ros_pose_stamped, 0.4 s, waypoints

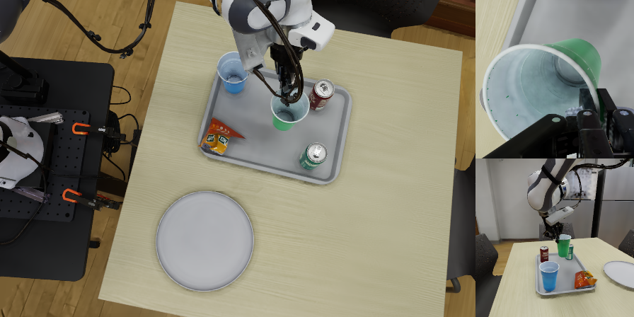R 673 181 194, 11 -35 -93, -27 89 -37, 8. Camera 575 -156 985, -1 20 -98, 100 7 1
pose: {position: {x: 0.6726, y: 0.1809, z: 0.1939}, orientation: {x: -0.146, y: 0.972, z: -0.185, w: 0.029}}
gripper: {position: 0.0076}

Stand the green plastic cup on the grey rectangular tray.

pose: {position: {x: 0.7544, y: 0.1562, z: 0.2339}, orientation: {x: -0.424, y: 0.891, z: -0.146, w: 0.066}}
gripper: {position: 0.0074}
